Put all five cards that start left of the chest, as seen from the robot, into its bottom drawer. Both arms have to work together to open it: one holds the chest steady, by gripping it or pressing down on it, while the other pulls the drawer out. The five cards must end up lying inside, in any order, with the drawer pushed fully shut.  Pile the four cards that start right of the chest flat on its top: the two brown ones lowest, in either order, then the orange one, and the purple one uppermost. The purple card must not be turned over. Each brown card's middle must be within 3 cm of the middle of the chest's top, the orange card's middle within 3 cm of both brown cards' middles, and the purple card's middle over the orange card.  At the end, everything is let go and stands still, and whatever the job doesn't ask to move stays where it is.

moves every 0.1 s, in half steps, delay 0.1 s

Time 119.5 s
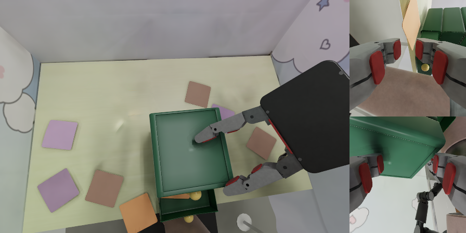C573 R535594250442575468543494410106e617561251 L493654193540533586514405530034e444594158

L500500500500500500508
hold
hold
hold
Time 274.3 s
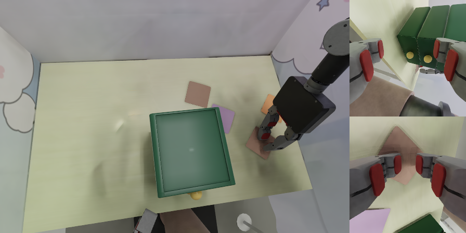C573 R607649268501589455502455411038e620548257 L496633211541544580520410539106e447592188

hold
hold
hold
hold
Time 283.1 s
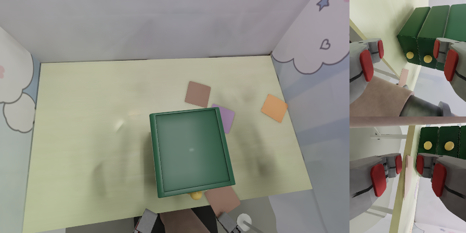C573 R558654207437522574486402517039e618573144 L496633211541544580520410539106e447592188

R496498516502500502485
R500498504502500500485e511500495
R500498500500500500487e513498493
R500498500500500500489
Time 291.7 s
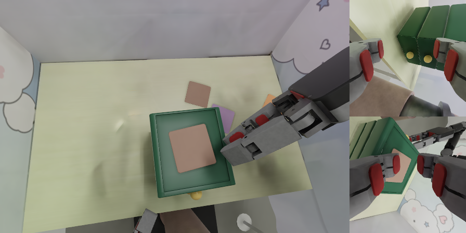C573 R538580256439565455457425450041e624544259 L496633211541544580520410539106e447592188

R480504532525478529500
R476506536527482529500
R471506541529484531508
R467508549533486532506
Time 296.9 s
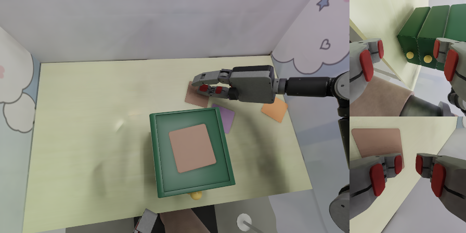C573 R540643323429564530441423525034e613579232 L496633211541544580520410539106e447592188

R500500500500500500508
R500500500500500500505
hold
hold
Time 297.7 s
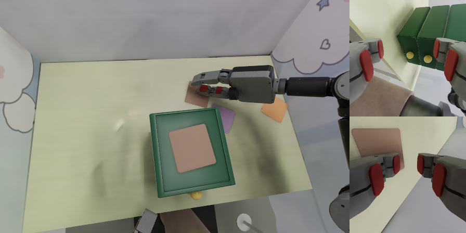C573 R540643323429564530441423525042e613579232 L496633211541544580520410539106e447592188

hold
hold
hold
R500500500500500500508
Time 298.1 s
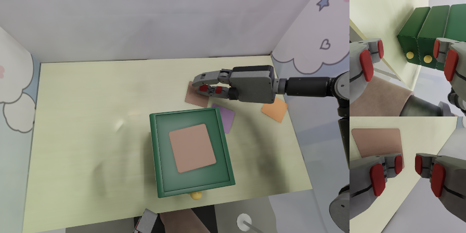C573 R540643323429564530441423525035e613579232 L496633211541544580520410539106e447592188

R500500500500500500506
hold
hold
hold
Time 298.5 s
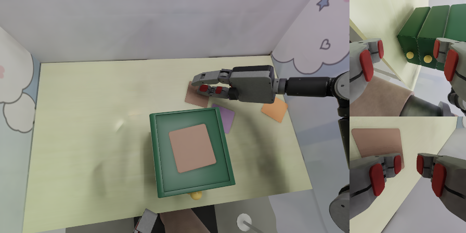C573 R540643323429564530441423525036e613579232 L496633211541544580520410539106e447592188

R500500500500500500505
R500500500500500500506
R500500500500500500505
hold
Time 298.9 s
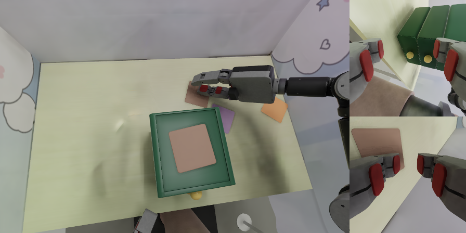C573 R540643323429564530441423525041e613579232 L496633211541544580520410539106e447592188

hold
hold
R500500500500500500505
R500500500500500500508
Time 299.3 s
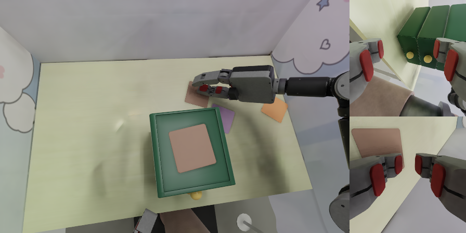C573 R540643323429564530441423525036e613579232 L496633211541544580520410539106e447592188

R500500500500500500505
hold
hold
hold
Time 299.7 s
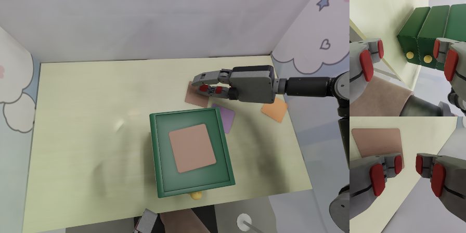C573 R540643323429564530441423525033e613579232 L496633211541544580520410539106e447592188

R500500500500500500507
R500500500500500500506
hold
hold
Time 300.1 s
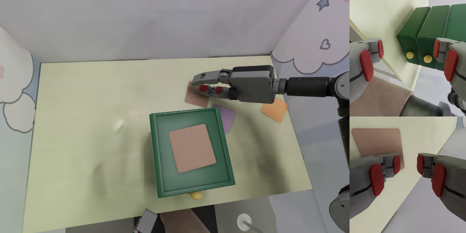C573 R540643323429564530441423525040e613579232 L496633211541544580520410539106e447592188

hold
R500500500500500500505
R500500500500500500509
hold
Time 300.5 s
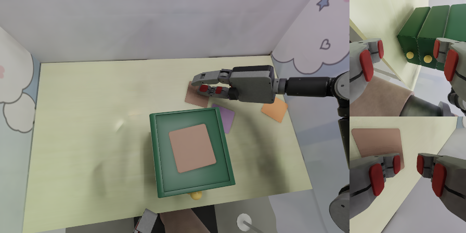C573 R540643323429564530441423525041e613579232 L496633211541544580520410539106e447592188

hold
hold
hold
R500502500500500500505
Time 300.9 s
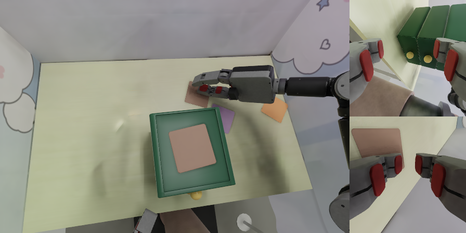C573 R540643323429564530441423525034e613579232 L496633211541544580520410539106e447592188

R500500500500500500506
hold
hold
hold
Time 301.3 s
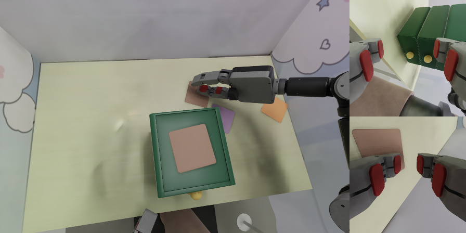C573 R540644323429564529441423525037e613579232 L496633211541544580520410539106e447592188

hold
R500500500500500500508
R500500500500500500505
hold
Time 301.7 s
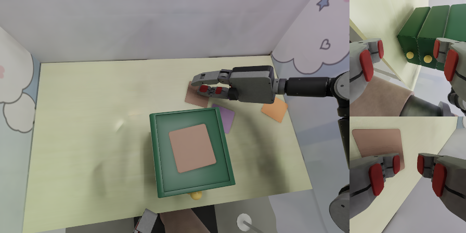C573 R540644323429564529441423525041e613579232 L496633211541544580520410539106e447592188

hold
hold
R500500500500500500505
R500500502500500500508
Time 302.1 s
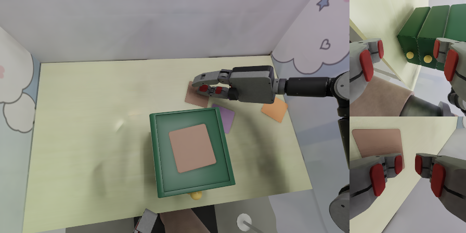C573 R540644323429564529441423525036e613579232 L496633211541544580520410539106e447592188

hold
hold
hold
hold
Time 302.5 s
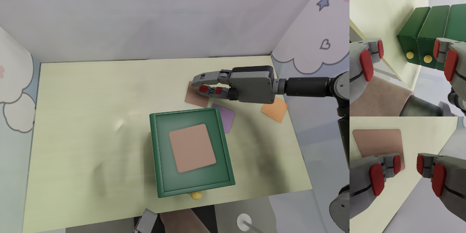C573 R540644323429564529441423525038e613579232 L496633211541544580520410539106e447592188

hold
R500500500500502500506
R500500500500500500507
hold
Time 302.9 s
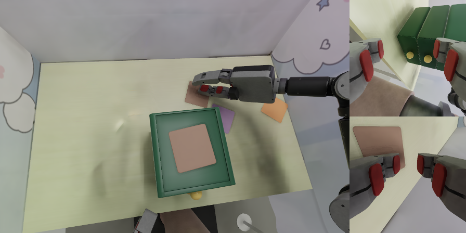C573 R541644324430565530440424525042e613579232 L496633211541544580520410539106e447592188

hold
hold
R500500498500500500505
R500500500500500500506
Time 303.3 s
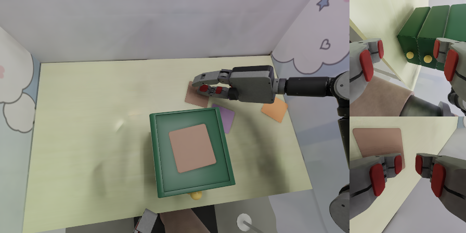C573 R540644323429564529441424525036e613579233 L496633211541544580520410539106e447592188

R500500500500500500506
hold
hold
hold
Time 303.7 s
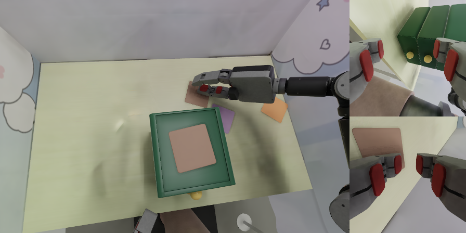C573 R540644323429564530441423525034e613579233 L496633211541544580520410539106e447592188

R500500500500500500506
R500500500500500500507
hold
hold
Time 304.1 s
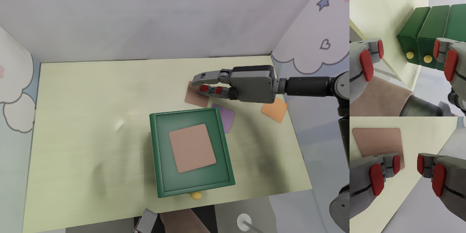C573 R540644323429564530441423525041e613579233 L496633211541544580520410539106e447592188

hold
hold
R500502502500500500505
R500502504500500500506
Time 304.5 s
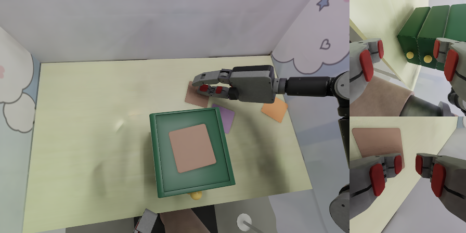C573 R540644323429564529441423525038e613579233 L496633211541544580520410539106e447592188

R500502504
R500504504
R502504504e518504504
R502502504500500500505e522506504
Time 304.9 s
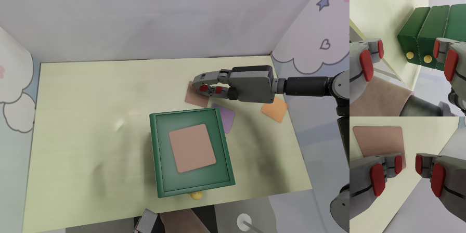C573 R540644324430565530440424525033e613579233 L496633211541544580520410539106e447592188

R500502504500500500508
R500504504
R500504504
R502504504
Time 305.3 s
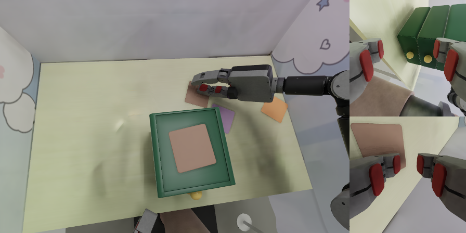C573 R540645325430565529440424525038e616579234 L496633211541544580520410539106e447592188

R502504502
R500504500500500500507
R500506500500500500507e514504500
R500506500e516504502
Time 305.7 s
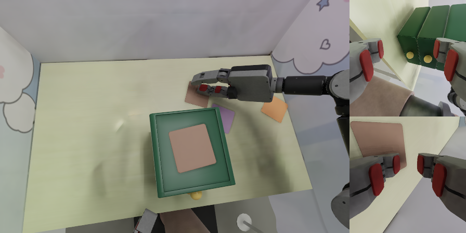C573 R540646325430564530441424525042e616579234 L496633211541544580520410539106e447592188

R502508500
R502504500
R502504500
R500506502500500500507
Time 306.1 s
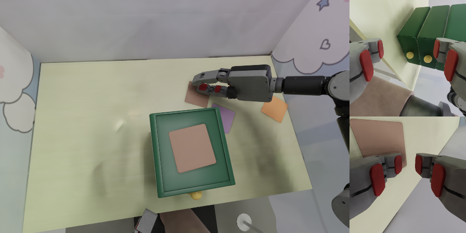C573 R540646326430564530441424525037e618579235 L496633211541544580520410539106e447592188

R500504502500500500505
R500504500
R500504500
R502504500
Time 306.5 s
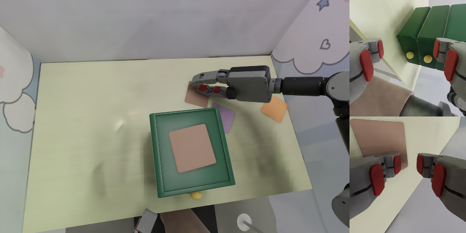C573 R540647325430565530441424525037e618579235 L496633211541544580520410539106e447592188

R502506500
R502506500500500500506
R500504500
R500504500
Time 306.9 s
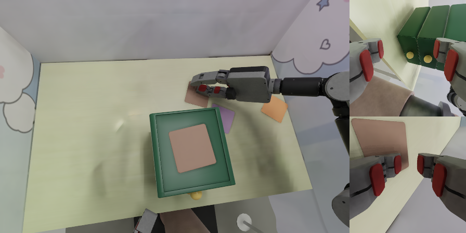C573 R540648325429564530441424525038e618579235 L496633211541544580520410539106e447592188

R500506502e512502501
R500506500e512502501
R502506500
R502506500
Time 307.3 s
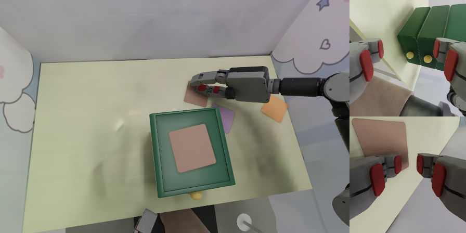C573 R540648326429564530441423525038e620580235 L496633211541544580520410539106e447592188

R502504500
R502506500
R500500500
R500500500
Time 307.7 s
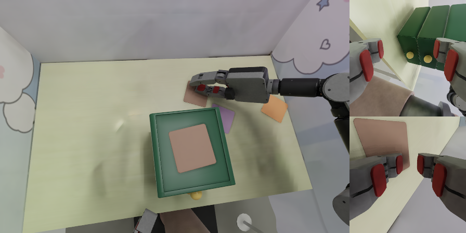C573 R540649326429564530442423525038e620580235 L496633211541544580520410539106e447592188

hold
R500500500
R502498500
hold
hold
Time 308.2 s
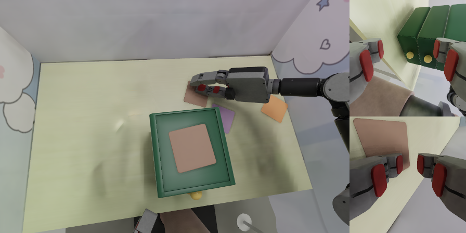C573 R540649326429564530441423525038e620580235 L496633211541544580520410539106e447592188

hold
R500504500
R500506500
R513504505
R529502509500504498500
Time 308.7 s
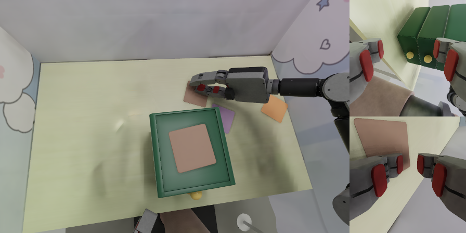C573 R540649326429564530442423525037e620580235 L496633211541544580520410539106e447592188

R547502515500508496500
R554502518498510496500
R563502517497512494500
R565502515497514492500
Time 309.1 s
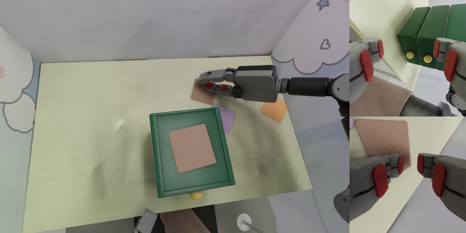C573 R550649329432566533441425529038e623581234 L496633211541544580520410539106e447592188

R565502511497516492500
R564500507495516491500
R564500503495518491500
R566500499495518491500
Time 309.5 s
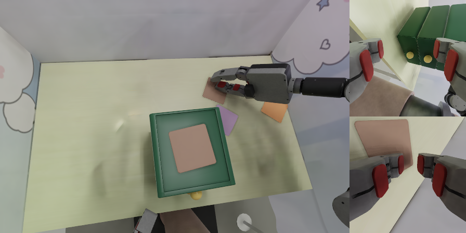C573 R564649331442571539440430539038e623583231 L496633211541544580520410539106e447592188

R563500493493518491500
R564502487493520491500
R558502480493518491500
R557500478493518491500e480506484
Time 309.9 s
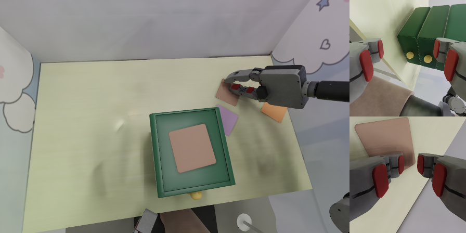C573 R579650329453577543442437552038e622585227 L496633211541544580520410539106e447592188

R551500471493516491500e482508482
R544498465493514493500
R536500462492510495500
R526500463494506495500
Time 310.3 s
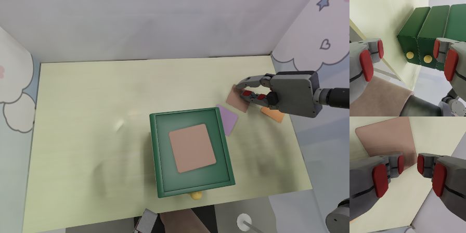C573 R591650322463583543445444562038e619587223 L496633211541544580520410539106e447592188

R517498472496502496500
R509500477
R503500488
Re510502501
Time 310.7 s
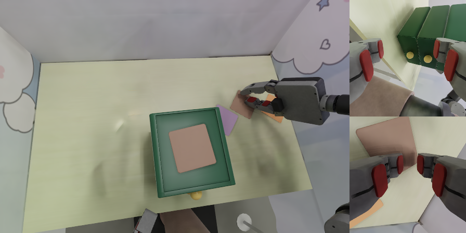C573 R594650316466584541445446564038e619588221 L496633211541544580520410539106e447592188

Re510500503
hold
hold
hold
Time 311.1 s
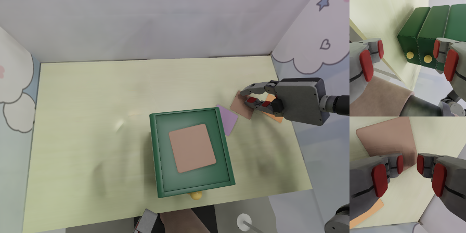C573 R594650316466584541445446564038e619589220 L496633211541544580520410539106e447592188

R500502500
R500506500
R507504487498504500500
R513500473500506500500
R513500457500504500500
R512500445496502498500
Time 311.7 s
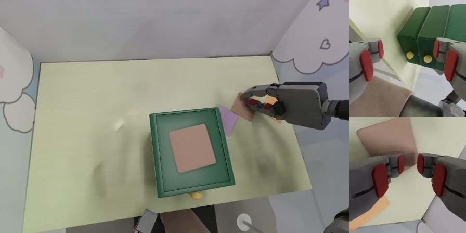C573 R596650312467584542447446566038e619590217 L496633211541544580520410539106e447592188

R504500442494492495500e510510481
R494500443494484495500e519508492
R490500445495476493500
R482498446495470493500
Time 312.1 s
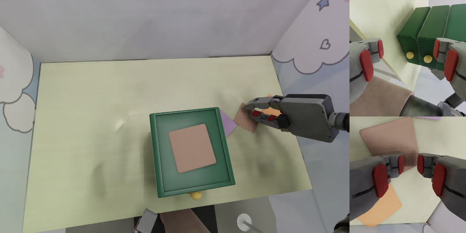C573 R596651300467587536440451563038e620592213 L496633211541544580520410539106e447592188

R478498447496466496500
R475500449498464498500
R475500451498464500500
R471498451498462500500e501496510
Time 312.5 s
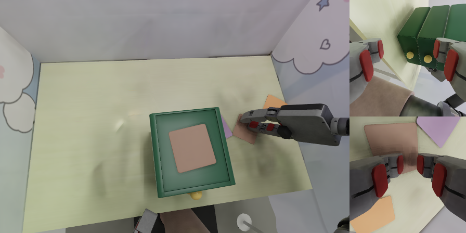C573 R591651288461589524424455546038e623592214 L496633211541544580520410539106e447592188

R473498451500460500500e495496508
R469496452502460502500
R471498451502462502500
R473500451500462504500
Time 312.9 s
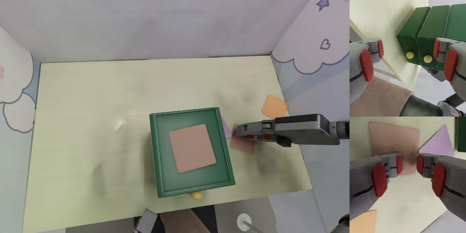C573 R584650276456589511414454521038e624592216 L496633211541544580520410539106e447592188

R475498453500466504500
R479498455500470504500e492498503
R483498468500478504500e488498503
R486498476500486502500
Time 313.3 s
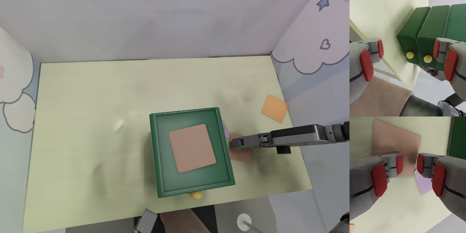C573 R580650266452588499412452499038e625591217 L496633211541544580520410539106e447592188

R495500487500492500500
hold
hold
hold
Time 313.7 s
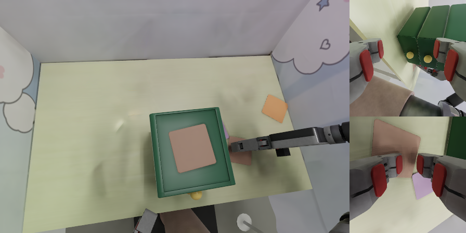C573 R578650264452588497413452495038e624591217 L496633211541544580520410539106e447592188

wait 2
R500502500502498500500
R500504500502496500500
R495504487502492504500
R490500477499488506500
R488500462497482508500
